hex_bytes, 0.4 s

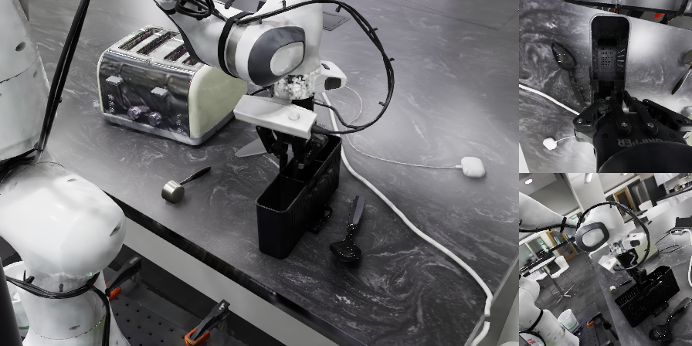R 57 641 862, 1 100 -2, -88 2 48, 25. Camera 738, 0 60 80, 100 0 0

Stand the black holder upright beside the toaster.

8028028017F87F8801FEF
